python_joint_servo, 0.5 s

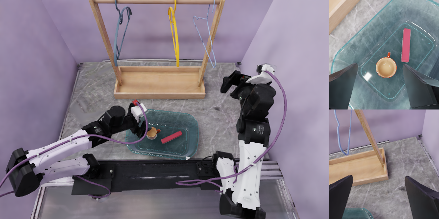R joints -13 40 64 -31 -6 13, 253 -331 393, 99 -10 -11, -13 -97 -22, 87. L joints -50 55 35 -5 7 4, 192 44 176, 48 -77 -43, -85 -52 -1, 77. Camera -195 -33 940, 51 -2 -86, -3 -100 1
right.servo_j([-0.226, 0.702, 1.123, -0.538, -0.111, 0.225])
right.gripper.move(0.087)
left.servo_j([-0.881, 0.967, 0.607, -0.092, 0.117, 0.065])
left.gripper.move(0.077)

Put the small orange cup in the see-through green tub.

left.servo_j([-0.817, 0.910, 0.740, -0.378, 0.199, 0.115])
left.gripper.move(0.078)
